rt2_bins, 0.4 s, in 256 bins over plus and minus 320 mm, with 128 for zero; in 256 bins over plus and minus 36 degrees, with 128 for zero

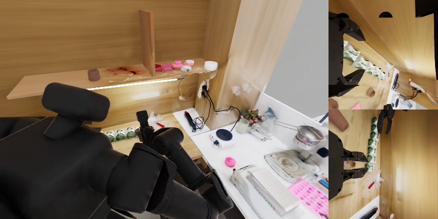R 408 27 167, 57 61 -54, 73 -69 0, 24. L 372 333 117, 77 -24 -59, -27 -96 3, 108. Camera -157 -373 799, 74 33 -58, 41 -91 0

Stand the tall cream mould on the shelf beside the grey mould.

0 120 120 114 141 114 125 47 128 128 128 128 128 128 0
